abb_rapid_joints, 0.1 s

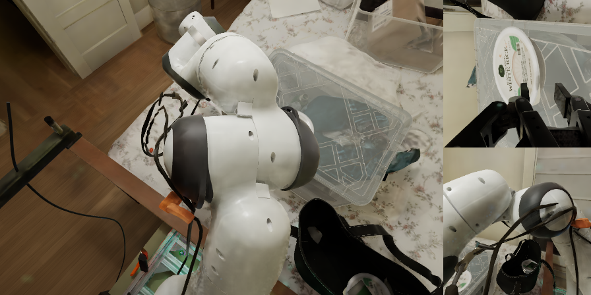R joints 17 34 27 -91 -52 74 55, 523 182 305, -1 -85 -53, 0 53 -85, 34. Camera 84 53 965, 35 24 -91, 57 -82 0
MoveAbsJ [17.5,34.4,27.0,-90.9,-51.8,73.6,55.4], vmax, fine, tool0;
g_MoveTo 34.4;

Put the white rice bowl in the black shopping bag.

MoveAbsJ [15.2,32.0,26.9,-96.3,-52.1,77.6,56.3], vmax, fine, tool0;
g_MoveTo 33.9;
